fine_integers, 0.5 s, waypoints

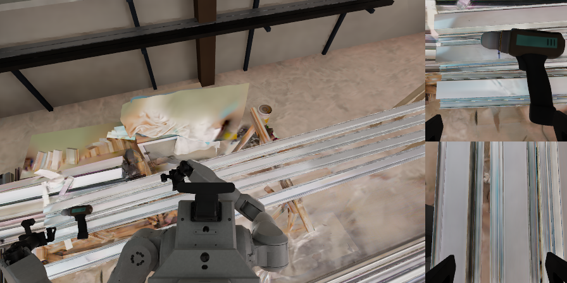R 406 211 1029, -14 49 -86, 96 28 1, 74. L 128 810 1118, 59 14 -79, 23 -97 0, 89. Camera -93 -10 2291, 54 -2 -84, -2 -100 1
40634,21133,102928,-16089,-21516,-4451,7384,12751,81000,111844,-28906,-3369,-9809,8895

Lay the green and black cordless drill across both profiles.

done
